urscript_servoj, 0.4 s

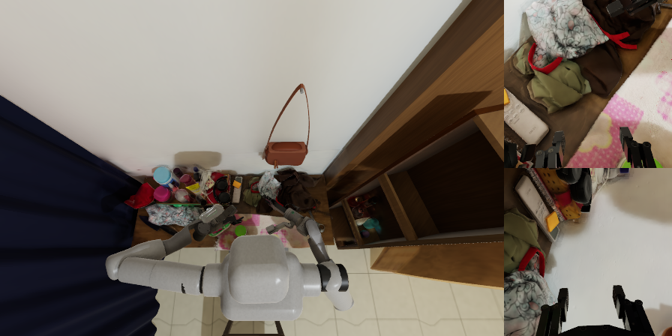R joints -24 23 -11 -123 -73 -27 23, 352 -44 191, 62 71 -34, 23 26 94, 49. L joints -57 82 105 -133 -57 10 7, 287 111 144, 43 -63 -64, -82 -58 2, 60. Camera 79 17 1323, 37 1 -93, -2 -100 -2
servoj([-0.4188, 0.3944, -0.1920, -2.1482, -1.2729, -0.4778, 0.4047]) # right
rq_move(82) # right
servoj([-0.9869, 1.4236, 1.8341, -2.3126, -0.9959, 0.1769, 0.1199]) # left
rq_move(45) # left

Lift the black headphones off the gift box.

rq_move(80) # right
servoj([-1.0515, 1.3043, 1.7766, -2.2318, -1.3474, 0.1735, 0.4041]) # left
rq_move(50) # left
